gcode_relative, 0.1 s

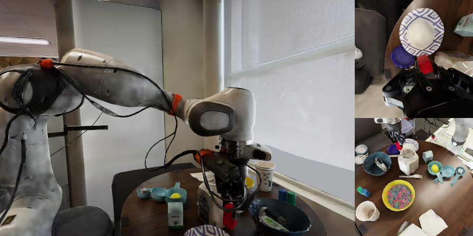R 500 -203 111, -2 5 -100, 4 100 5, 38. Camera 158 -562 416, 44 89 -7, 90 -44 -2

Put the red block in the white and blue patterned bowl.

G91 G1 X-6.9 Y1.1 Z-1.6 A-0.2 B0.0 C-0.9 S0.0
